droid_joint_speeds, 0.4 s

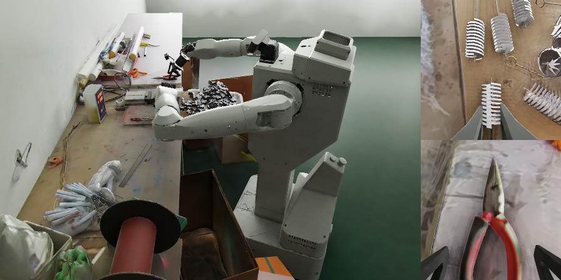R joints -83 -57 90 64 -67 -37 30, 807 -429 43, 56 33 -76, 50 -86 0, 84. L joints 84 33 -95 -93 69 45 19, 621 -82 21, 17 -56 -81, -96 -27 -1, 17. Camera -223 1478 1021, 30 -77 -56, -93 -37 0

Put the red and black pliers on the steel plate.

[0.04, 0.01, 0.00, 0.00, -0.01, 0.03, -0.02, 0.06, 0.13, 0.25, 0.02, -0.28, 0.02, 0.08, 0.12, 0.88]
